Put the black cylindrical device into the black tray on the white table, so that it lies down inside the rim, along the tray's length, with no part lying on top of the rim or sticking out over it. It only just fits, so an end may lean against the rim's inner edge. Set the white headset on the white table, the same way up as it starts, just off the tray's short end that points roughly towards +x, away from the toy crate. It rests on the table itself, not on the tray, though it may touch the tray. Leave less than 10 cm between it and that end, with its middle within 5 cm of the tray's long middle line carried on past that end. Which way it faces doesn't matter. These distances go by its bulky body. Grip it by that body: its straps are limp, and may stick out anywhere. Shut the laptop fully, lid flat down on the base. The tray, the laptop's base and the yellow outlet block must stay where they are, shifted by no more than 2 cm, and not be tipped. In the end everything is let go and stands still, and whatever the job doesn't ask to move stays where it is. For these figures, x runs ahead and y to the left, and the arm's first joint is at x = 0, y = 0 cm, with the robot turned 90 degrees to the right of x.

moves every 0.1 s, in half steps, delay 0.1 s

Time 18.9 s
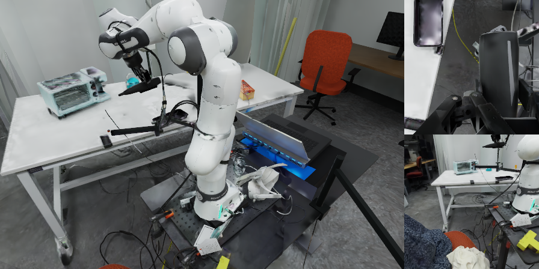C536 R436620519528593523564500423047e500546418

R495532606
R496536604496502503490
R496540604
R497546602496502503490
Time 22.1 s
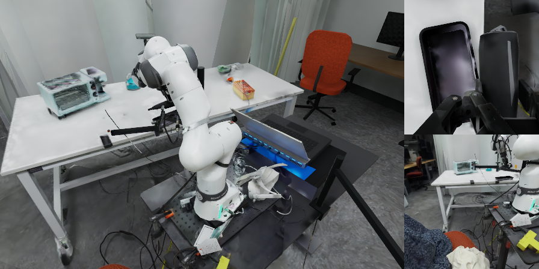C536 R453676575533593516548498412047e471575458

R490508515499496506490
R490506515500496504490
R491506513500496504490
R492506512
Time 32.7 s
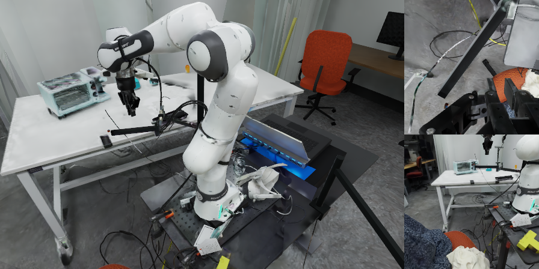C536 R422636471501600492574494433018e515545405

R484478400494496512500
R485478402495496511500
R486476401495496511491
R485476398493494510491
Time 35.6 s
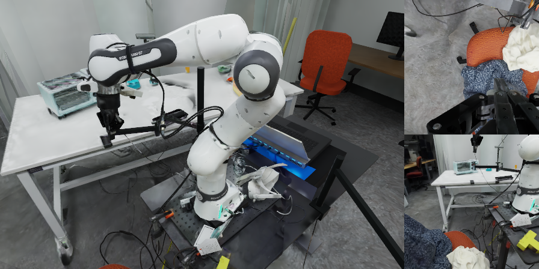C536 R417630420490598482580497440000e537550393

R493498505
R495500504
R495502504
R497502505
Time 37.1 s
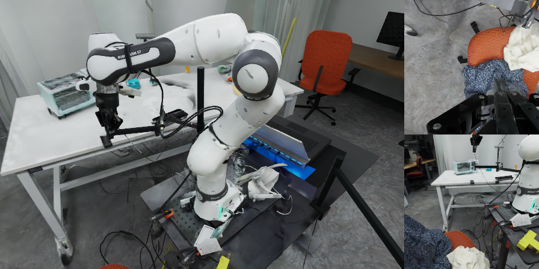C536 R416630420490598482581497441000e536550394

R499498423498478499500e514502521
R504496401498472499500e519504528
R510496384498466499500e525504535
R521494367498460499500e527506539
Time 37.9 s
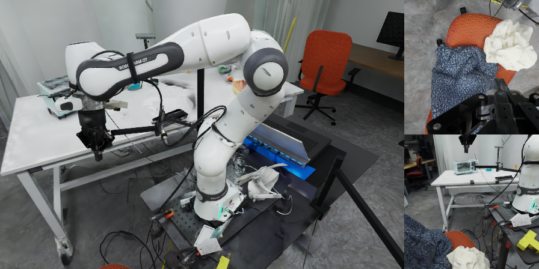C536 R417629388496598480596498472000e539550401

R604494328498438499500e532514570
R622496331499434497500e526514576
R642498337499432497500e520516584
R662500345499428497500e514516590
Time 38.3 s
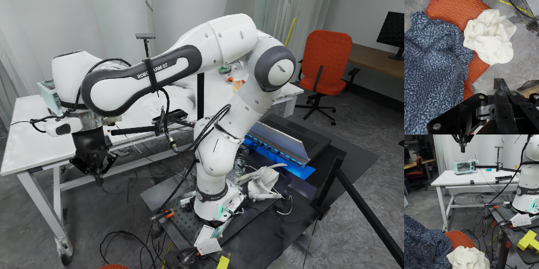C536 R432628356504598480600497508000e541551412

R681500357499426497500e507518596
R700500373499424497500e498518600
R714500394499422497500e490520603
R725500415498422499500e479520606
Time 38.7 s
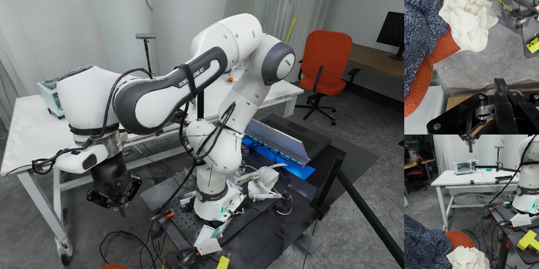C536 R459627332513598483588497546000e540553423

R736500439498420499500e468522607
R743502465498418499500e455522605
R747502492501418498500e444522601
R744504519501418498500e430522597
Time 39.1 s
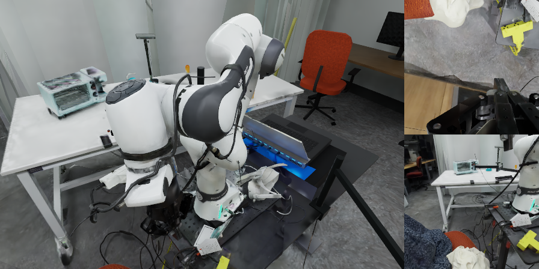C536 R491626322518598488565497576000e535554435

R738504545501418498500e420522590
R729504570501418498500e409524581
R717504593500418500500e401524575
R702504615500418500500e393524564
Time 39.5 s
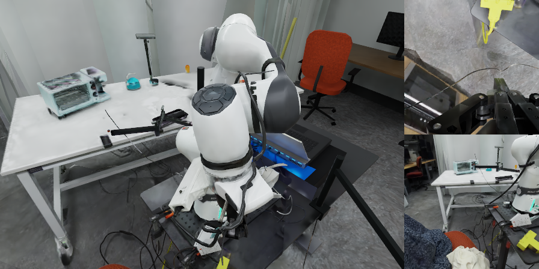C536 R533626326522598498522497598000e522556446

R686506633500420500500e387524554
R665506647501422498500e383524544
R645506660501424498500e381524531
R623506668500426500500e380524519
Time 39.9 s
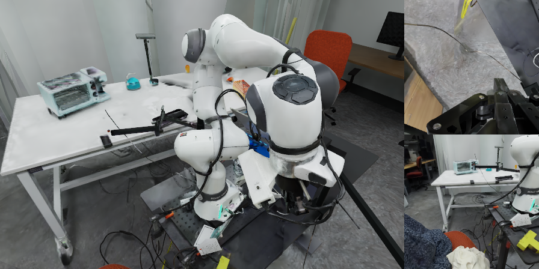C536 R559626342521598506485497599000e509558452

R602508674500428500500e381524509
R581508676500432500500e382524498
R561508675502434501500e387524489
R541508669502438501500e393522481
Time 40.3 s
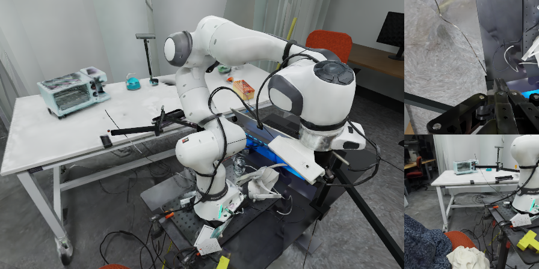C536 R578626367517598513449497586000e493560452

R525508661502442501500e398522475
R513510650502446501500e405522470
R500510640502448501500e414520467
R491510628500452500500e419520465
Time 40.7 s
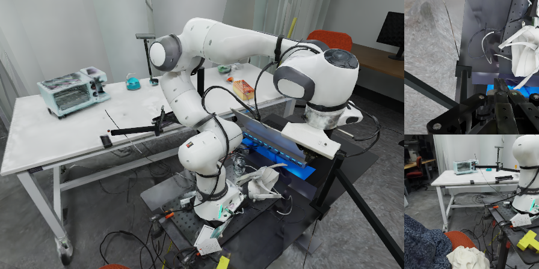C536 R585627390511598517426497567000e480562448

R484508615500458500500e428520465
R479508602502464501500e434520466
R474506586502470501500e443518471
R473508570502476501500e453516474
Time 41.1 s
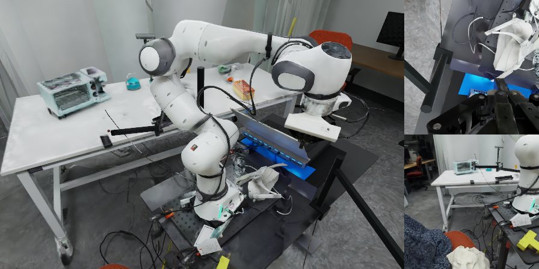C536 R585627408507598519412497547000e471563442

R475506553502482501500e461516480
R476506537502486501500e469514486
R477506522502492501500e475512492
R479506514
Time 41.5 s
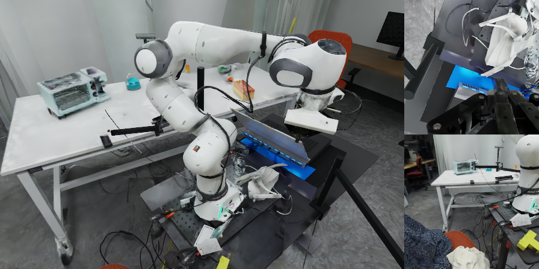C536 R585627414506598520408497540000e468564440

R479506510
R480506508
R482506509
R485504508
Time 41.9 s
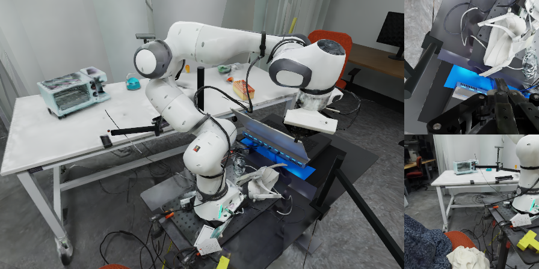C536 R584628415505598520408496539000e467564439

R488500505
R492498503
hold
hold
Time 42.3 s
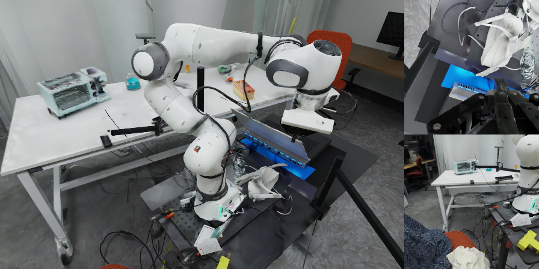C536 R582628416505598520408497539000e465565439

hold
hold
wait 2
R495510518494504504500
R485518537488506505500
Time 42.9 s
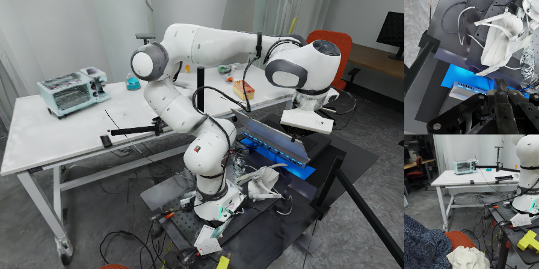C536 R582628416505598521408497539000e465566439

R476528560481508506500
R469536574475510505500
R464538576472510506500
R467550569473510504500
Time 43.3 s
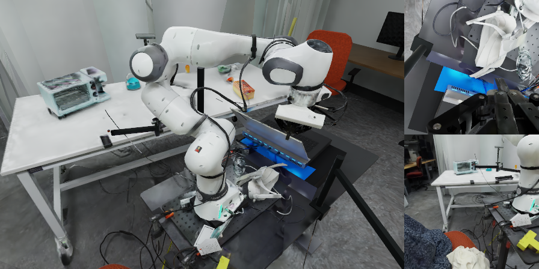C536 R579632425501599514409495542000e462569440

R474562559477510502500
R480568548479510501500
R503576538485508499500
R525580531488506496500
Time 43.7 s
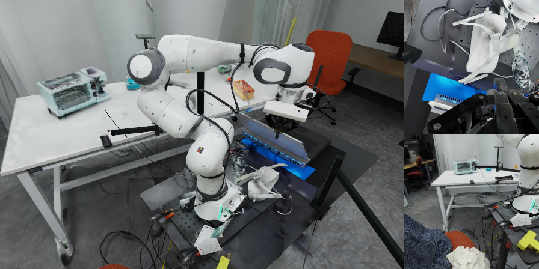C536 R574642436498600503411497545000e457575443

R536572523493504496500
R550540530
R564506542
R576480553
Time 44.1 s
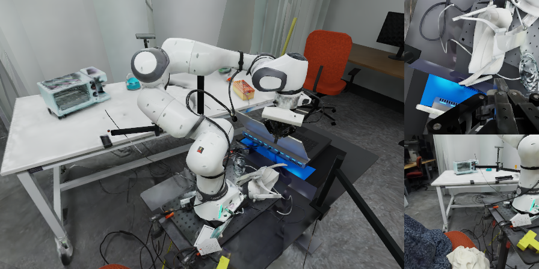C536 R577649440499600500411499546000e458574444

R586466560
R591462564
R591462564
R599460573
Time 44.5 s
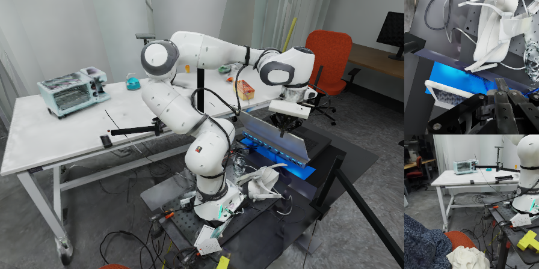C536 R584645446499600499412499547000e466569446

R606458583
R607458586
R607464586
R608470587
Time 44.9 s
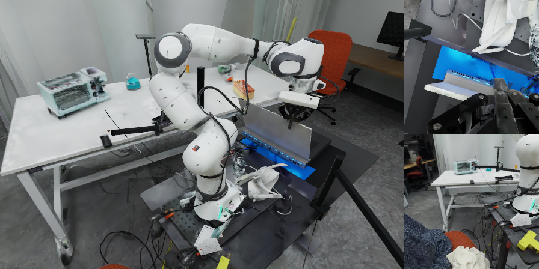C536 R596640456499600498412500547000e477564448

R607474586
R608482587
R608488587
R607492586
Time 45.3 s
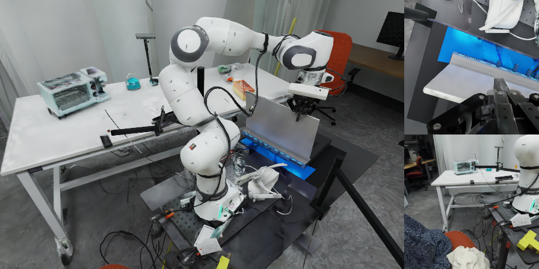C536 R605638465498600498412499547000e488560449

R605500585
R601508583
R599512580e609492502
R595518578e605504511
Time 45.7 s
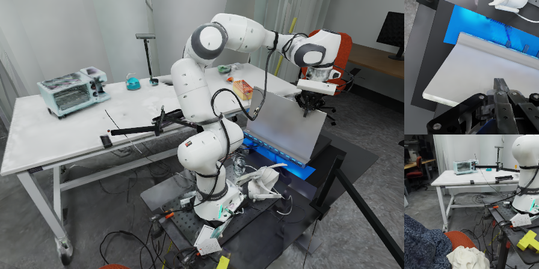C536 R617639475498600498412499547000e502557450

R591526576
R589532572
R587540571503500495500
R587544571504502493500
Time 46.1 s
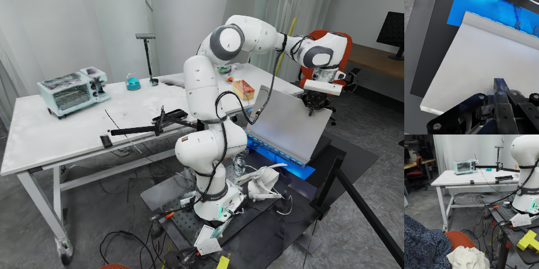C536 R627643484497600498412498547000e515559453

R586550569503502495500
R583562567501502494500
R580572563499500493500
R577578560496500494500
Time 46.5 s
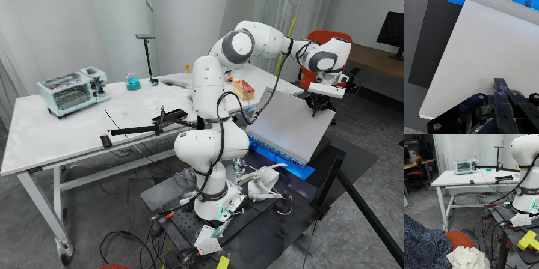C536 R637651493497600501412496547000e525566459

R572586553496498494500
R570590547496498494500
R568592544496498494500
R561596538
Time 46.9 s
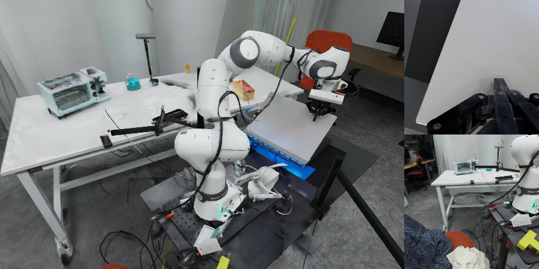C536 R642661499497600501412497548000e531573464

R557600534
R553598529
R546596524e542574533
R540586518e536566527
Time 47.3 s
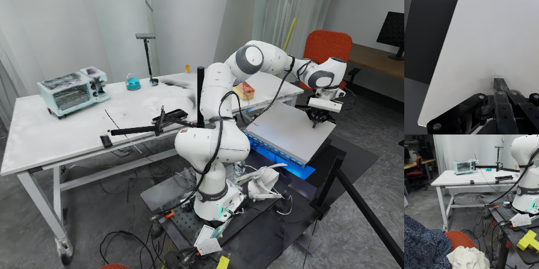C536 R647674503498600500412498548000e536581469

R536572514
R532562512
R529552510
R528544507
